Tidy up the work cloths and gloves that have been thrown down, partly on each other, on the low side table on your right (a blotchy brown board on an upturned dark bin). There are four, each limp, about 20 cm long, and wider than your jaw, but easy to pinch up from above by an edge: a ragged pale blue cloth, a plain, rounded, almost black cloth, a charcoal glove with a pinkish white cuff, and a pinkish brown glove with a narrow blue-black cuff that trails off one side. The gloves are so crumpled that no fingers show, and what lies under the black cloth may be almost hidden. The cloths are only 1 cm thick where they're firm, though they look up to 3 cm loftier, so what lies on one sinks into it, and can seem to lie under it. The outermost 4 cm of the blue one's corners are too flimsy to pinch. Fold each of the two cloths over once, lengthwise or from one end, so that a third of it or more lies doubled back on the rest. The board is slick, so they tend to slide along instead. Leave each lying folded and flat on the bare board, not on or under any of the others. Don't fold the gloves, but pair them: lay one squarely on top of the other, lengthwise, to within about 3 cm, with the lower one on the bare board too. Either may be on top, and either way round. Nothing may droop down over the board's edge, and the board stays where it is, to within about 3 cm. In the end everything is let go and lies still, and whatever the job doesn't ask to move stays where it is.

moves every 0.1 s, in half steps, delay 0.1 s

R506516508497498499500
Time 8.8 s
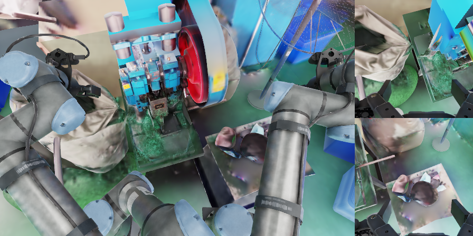C558 R598650367501588548600500497088 L413651369503588547600497499088

R523558531488492495500
R546618557477482490500
R563676573465474489500
R568720571458466488500
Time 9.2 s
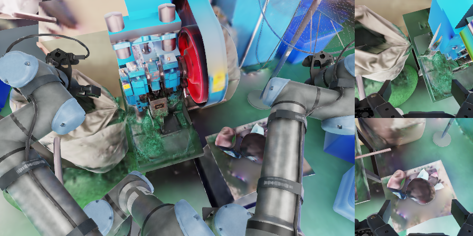C558 R605668376501593536600496507088 L413651369503588547600497499088

R568746557454462490500
R559750535456460494500
R548730514461464498500
R533686499468470499500
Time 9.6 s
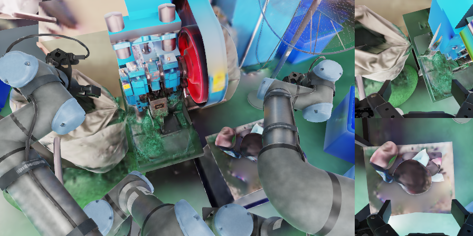C558 R615708383500599512595496530088 L413651369503588547600497499088

R520620494479480499500
R509554495491492500500
R502514499
hold
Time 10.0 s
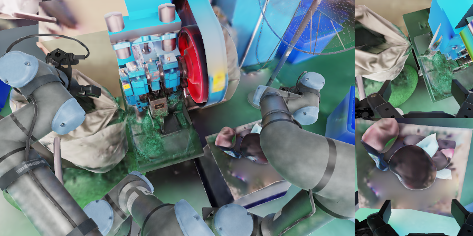C558 R619728383500600500592500540088 L413651369503588547600497499088

hold
hold
R503512505500496500500
R510546524500486500500
R519594546500470500500
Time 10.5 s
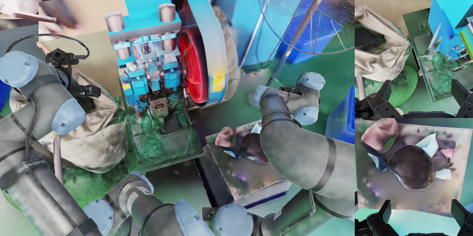C558 R619730384500600500591500542088 L413651369503588547600497499088

R528642562500458500500
R529676564500450500500
R525696557500446500500
R520698544500446500500
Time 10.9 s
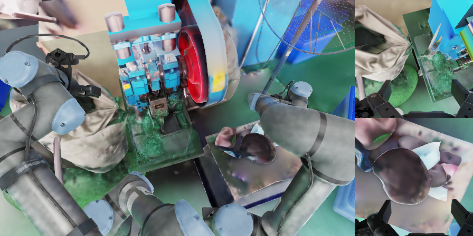C558 R624761396500600500573500568088 L413651369503588547600497499088

R514684527500452500500
R509650513500462500500
R503596505500476500500
R502542504500490500500
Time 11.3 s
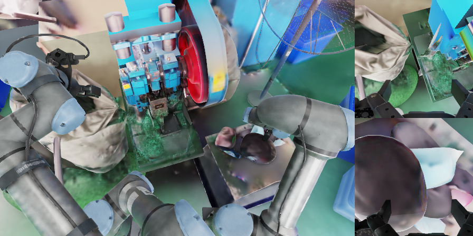C558 R626790399499600500553500585088 L413651369503588547600497499088

R501508502
hold
hold
hold
R501502502500498500460
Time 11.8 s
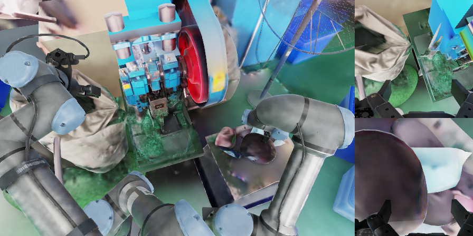C558 R626791399499600500553500585088 L413651369503588547600497499088

R501504502500498500460
R500506500499498498460
R500506500499500498475
R500506500500500500490
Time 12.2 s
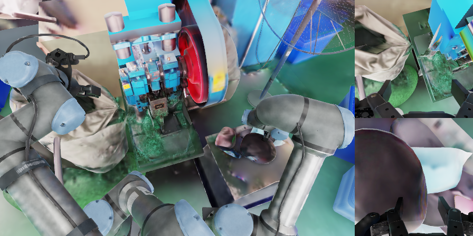C558 R626792399500600500552500585050 L413651369503588547600497499088

R500506500
R501506502
R501506502
R501506502500498500500
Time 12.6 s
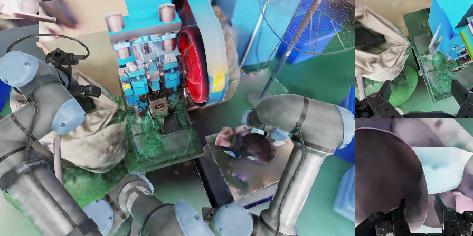C558 R626793399500600500552500585045 L413651369503588547600497499088

R500506500
R500506500
R500506500
R500506500
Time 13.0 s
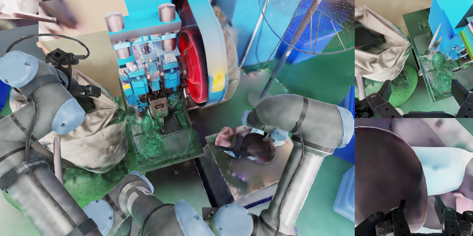C558 R626794399500600500551500586045 L413651369503588547600497499088

R500506500
R501506502499498498500
R501506502
R499504503
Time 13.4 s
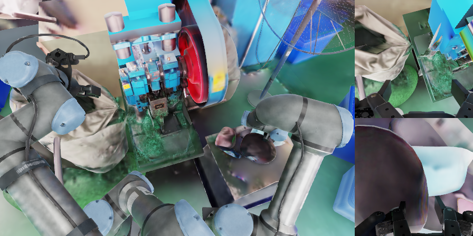C558 R626795399500600500551500586045 L413651369503588547600497499088

R498504501
R498504501
R500506500
R500506500
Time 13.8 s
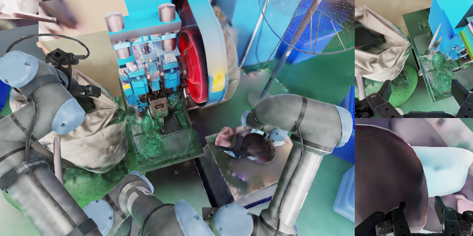C558 R626795399500600500551500586045 L413651369503588547600497499088

R500506500
R500506500
R500506500
R500500500
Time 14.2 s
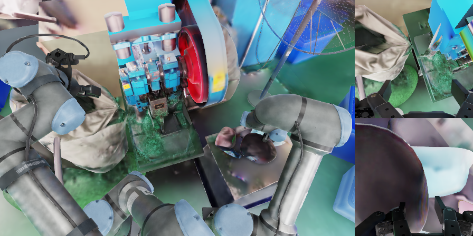C558 R626796399500600500551500586045 L413651369503588547600497499088

R500500500
hold
hold
R500500500500500500460
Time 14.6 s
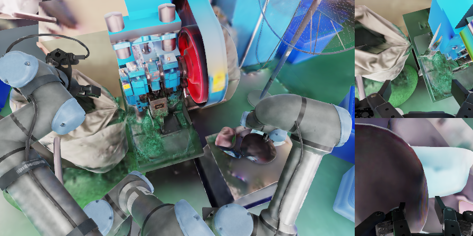C558 R626796399500600499551500586045 L413651369503588547600497499088

R500500500500500500460
R500500500500500500460
R500500500500500500471
R499500498500500500481
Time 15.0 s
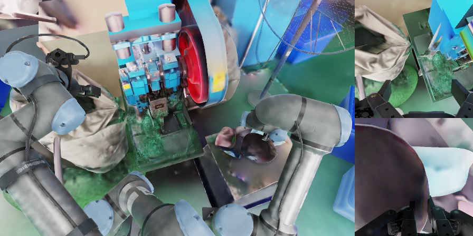C558 R626796400500600500551500586015 L413651369503588547600497499088

R498502496500500500490
R499502498500500500490
R499500498500500500490
hold
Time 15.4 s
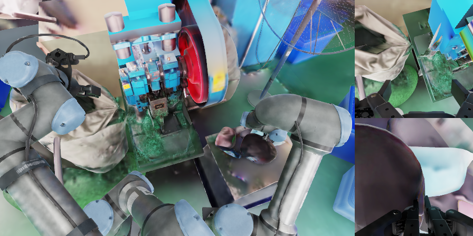C558 R626796400500600500551500586010 L413651369503588547600497499088

hold
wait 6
R496474493
R494448488
R488434477499492503490
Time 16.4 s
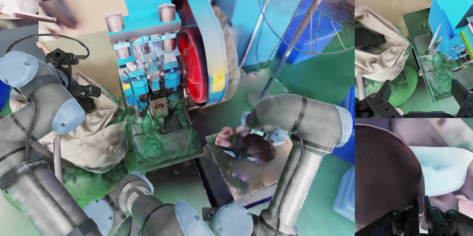C558 R626792398500600500551500586010 L413651369503588547600497499088

R484438470501484502490
R482448457500470500490
R486452451500462500490
R490468458500464500490
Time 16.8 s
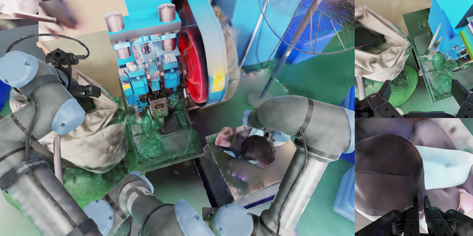C558 R623783392500600500539501592010 L413651369503588547600497499088

R491478466500472500490
R493488470500478500490
R495488473500480500490
R495490473502478499490
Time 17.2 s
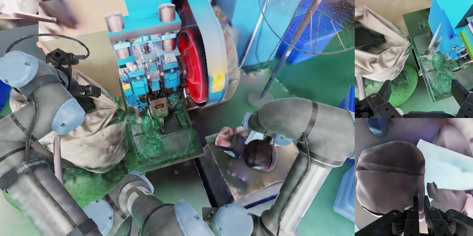C558 R621780386500600499522501598010 L413651369503588547600497499088

R492492472502476499490
R491494469500474500490
R493496479500482500490
R493498479500482500490
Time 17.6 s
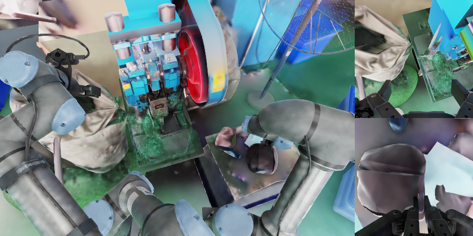C558 R620779381500600499507501600010 L413651369503588547600497499088

R491498478500480500490
R487498471500474500490
R488498477502480499490
R486498478502482499490
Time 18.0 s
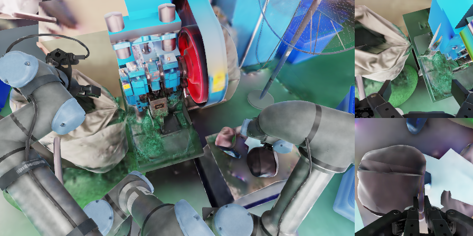C558 R618779376500600499494501600010 L413651369503588547600497499088

R483498480500484500490
R479498477500480500490
R479500477500482500490
R487500484500488500490
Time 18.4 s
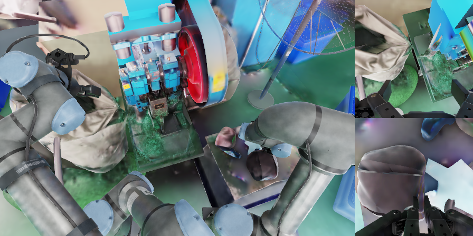C558 R615779372500600499482501598010 L413651369503588547600497499088

R484500486500492500490
R479500486502494499490
R471500483502494499490
R474500484500494500490
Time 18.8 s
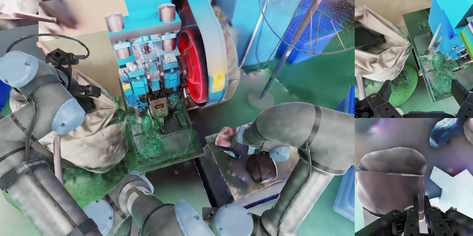C558 R611779368500600500476500597010 L413651369503588547600497499088

R472500485500494500490
R479500486
R477502487
R476502488
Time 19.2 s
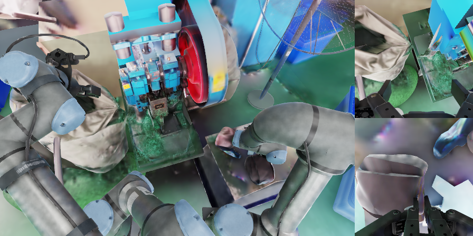C558 R607779366500600500474500596010 L413651369503588547600497499088

R470502486
R473502487
R476502488
R477502487
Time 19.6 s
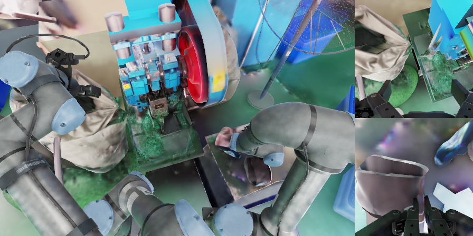C558 R602780364500600500474500596010 L413651369503588547600497499088

R478502489
R484502490
R486502494
R487500493
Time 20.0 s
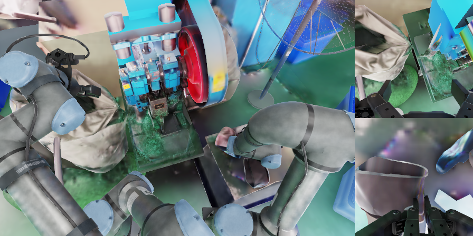C558 R599780362500600500474500596010 L413651369503588547600497499088

R486500494
R488500495
R489500497
R489500497
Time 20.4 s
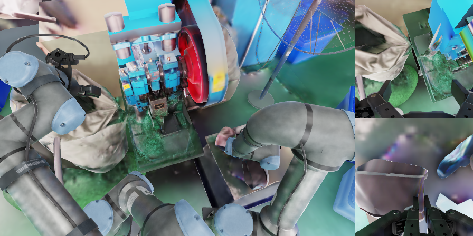C558 R596780361500600499474501596010 L413651369503588547600497499088

R489498497
R492500497
R492498497
R494500497
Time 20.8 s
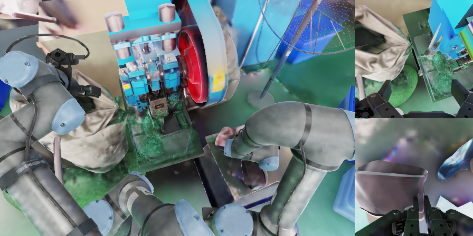C558 R595780360500600500474500596010 L413651369503588547600497499088

R494500497
R495500498
R495500498
R495500498
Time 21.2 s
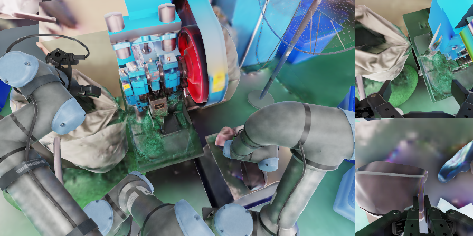C558 R594780359500600500474500596010 L413651369503588547600497499088

R495500498
R493500499
R495498498
R495498498
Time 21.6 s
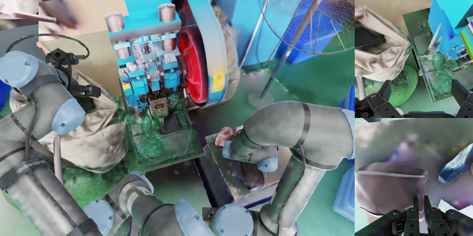C558 R593781359500600499474501596010 L413651369503588547600497499088

R495498498
R493500499
R496500500
hold
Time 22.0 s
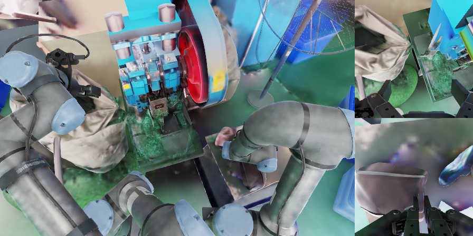C558 R592781359500600500474500596010 L413651369503588547600497499088

hold
hold
hold
R491500500496498513490
R483502498493498526490
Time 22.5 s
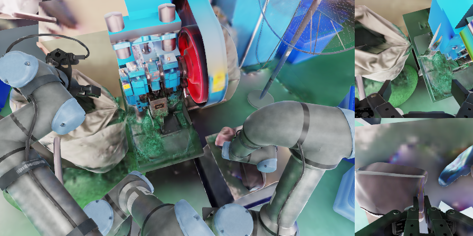C558 R592781359499600499474501596010 L413651369503588547600497499088

R479504499491500534490
R478506498491502534490
R477504499491500534490
R476504497491500534490
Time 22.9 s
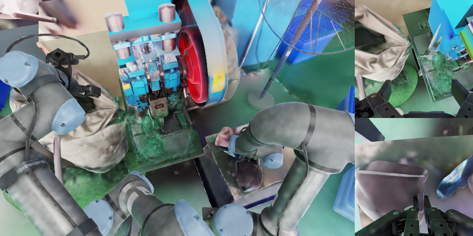C558 R587781358476597493473500596010 L413651369503588547600497499088

R477504499491500534490
R478504498489500535490
R476506497490500537490
R473508496489500540490
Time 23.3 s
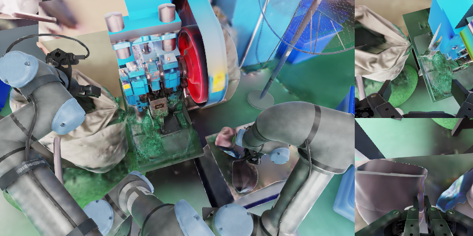C558 R583782358455589487473501596010 L413651369503588547600497499088

R471510497488502542490
R471508497488500542490
R471508497488500542490
R470508495490500541490
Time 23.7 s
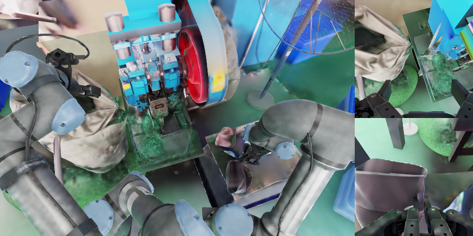C558 R577783357434572481473500596010 L413651369503588547600497499088

R490514503492502531490
R511516508496502518490
R521516510497500508490
R522516507500500500491
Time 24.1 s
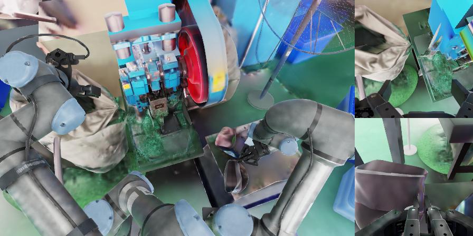C558 R577785358424561479474500596010 L413651369503588547600497499088

R522518509503500492490
R528518510502500487490
R525516509502500487490
R524514508503500489490
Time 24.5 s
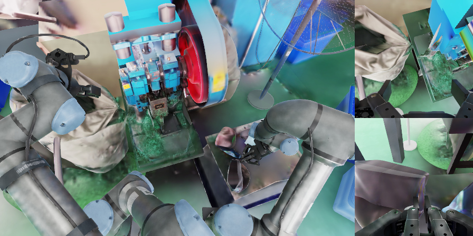C558 R582788360427565480473500596010 L413651369503588547600497499088

R522514507503500489490
R521512505502500490490
R516510505501500493490
R514510506503500489490
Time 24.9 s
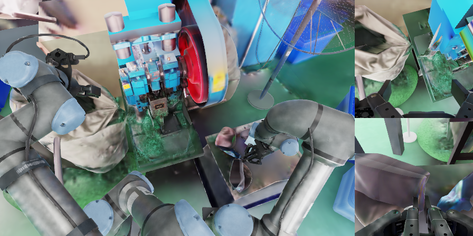C558 R585790361431570481474501596011 L413651369503588547600497499088

R514510506505500484490
R513510504506500481490
R512508505505498484490
R511508503503498485490
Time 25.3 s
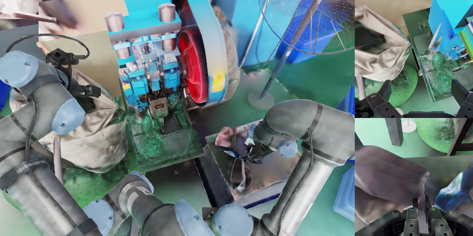C558 R587792362437576483474500597011 L413651369503588547600497499088

R511508503503500485490
R511506503504500487490
R508506503503500489490
R508504503502498490490
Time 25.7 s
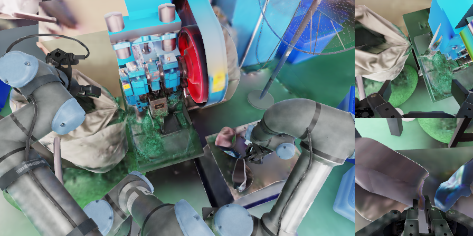C558 R589794363445582485473500596011 L413651369503588547600497499088

R507504501502500490490
R506502503503500492490
R505504502503500494490
R505504502503500494490
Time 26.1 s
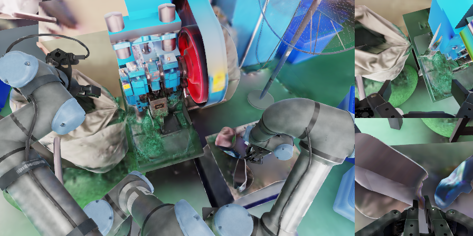C558 R589794363449585485474501596011 L413651369503588547600497499088

R507504501503500492490
R505502502501500493490
R506502503501500493490
R505504502501500493490
